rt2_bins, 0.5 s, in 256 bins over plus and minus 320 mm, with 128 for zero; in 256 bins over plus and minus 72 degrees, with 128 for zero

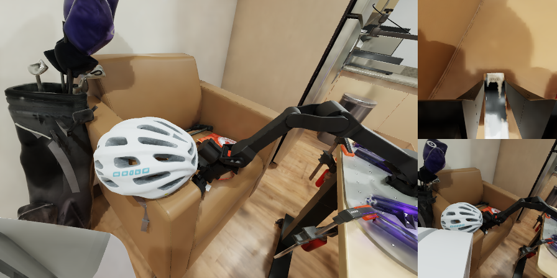R 518 260 -178, 54 18 -82, 29 -96 -2, 25. Camera 249 591 343, 47 -66 -58, -74 -65 14

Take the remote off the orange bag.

0 128 128 125 128 128 128 210
